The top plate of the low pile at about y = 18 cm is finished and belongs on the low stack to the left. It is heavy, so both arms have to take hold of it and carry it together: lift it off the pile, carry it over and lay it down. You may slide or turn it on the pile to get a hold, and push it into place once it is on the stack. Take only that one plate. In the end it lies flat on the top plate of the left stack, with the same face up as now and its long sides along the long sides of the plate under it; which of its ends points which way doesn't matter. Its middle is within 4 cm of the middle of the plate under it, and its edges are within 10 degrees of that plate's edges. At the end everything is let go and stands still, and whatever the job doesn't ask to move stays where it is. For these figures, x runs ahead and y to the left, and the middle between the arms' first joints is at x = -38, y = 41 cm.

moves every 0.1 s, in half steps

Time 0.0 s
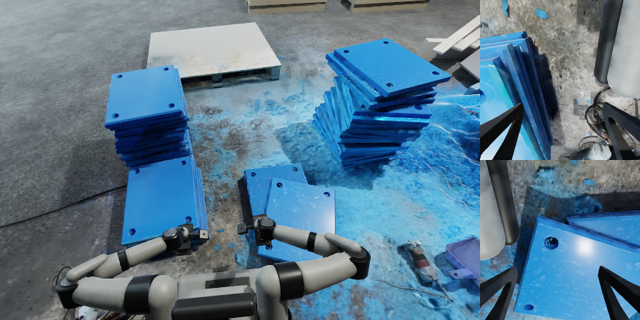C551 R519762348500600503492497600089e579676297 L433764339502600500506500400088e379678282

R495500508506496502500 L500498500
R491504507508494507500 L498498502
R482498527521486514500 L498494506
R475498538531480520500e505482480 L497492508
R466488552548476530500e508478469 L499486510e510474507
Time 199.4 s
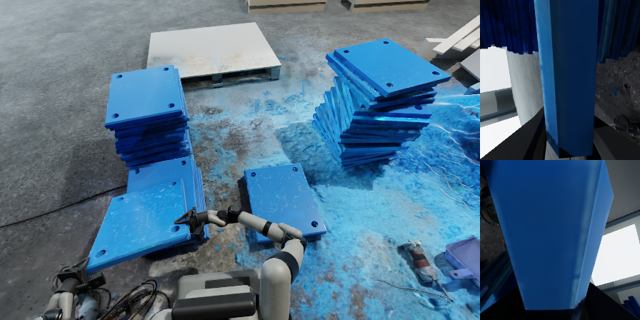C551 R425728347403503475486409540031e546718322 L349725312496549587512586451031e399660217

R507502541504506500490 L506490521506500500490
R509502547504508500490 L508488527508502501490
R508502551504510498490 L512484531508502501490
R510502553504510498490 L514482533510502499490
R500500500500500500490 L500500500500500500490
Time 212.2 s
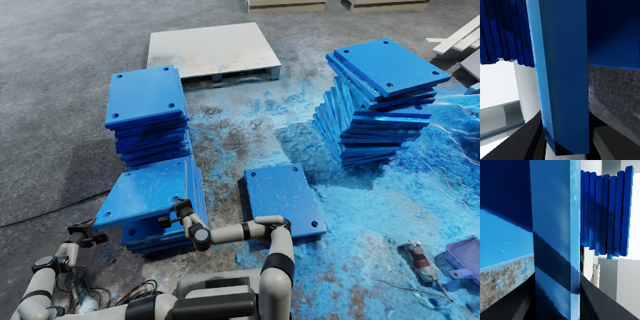C551 R426721373446539574491410542031e532703330 L341723352505547588504588453031e383657257

R522460556514512505490 L514506523
R522460556514512505490 L514506523e491508507
R522458554516512507490 L514506523e491508507
R524460552516512505490 L513510517
R522460550514510505490 L511508513
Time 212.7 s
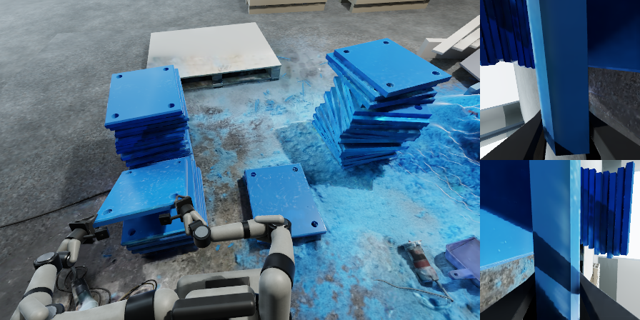C551 R426721376446540575491410542031e532703330 L341722356505547588504588453031e383658258

R522460552514510507490 L513508517
R522460554514512507490 L512508521
R522460552516512505490 L514508521
R522458554516512505490 L514508521
R522458554514512505490 L514506521
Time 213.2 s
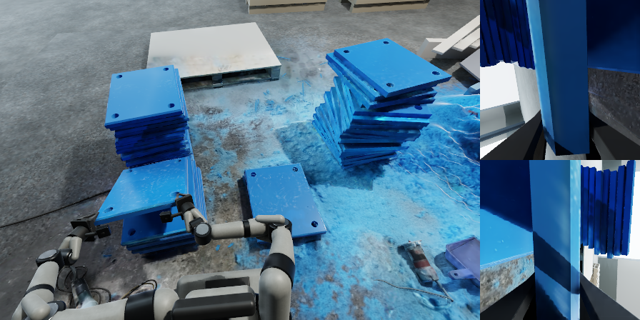C551 R426721379446540575491409542031e532702331 L341723358505547588504588453031e382659260

R522458554514512507490 L514506523
R522458554514512507490 L514506521
R522458554514510505490 L514508521498506500490
R524458554516510505490 L514508521
R524458552514512505490 L514508521
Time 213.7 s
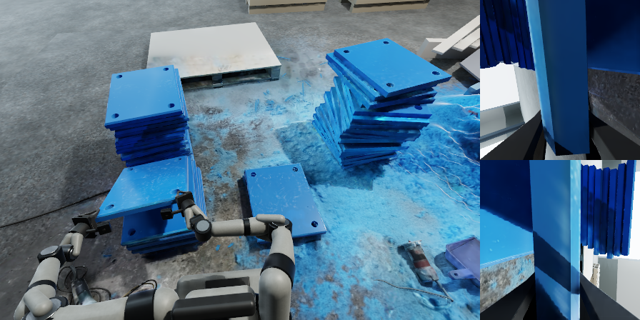C551 R426721382446540574491410542031e532702331 L341722361506547588504588453031e382659262

R524458552514512505490 L515508519
R519468542512510505490 L511510515
R516476531510506503490 L509512509
R512482521508504503490 L506512504
R509490515506504502490 L504514502496504502490
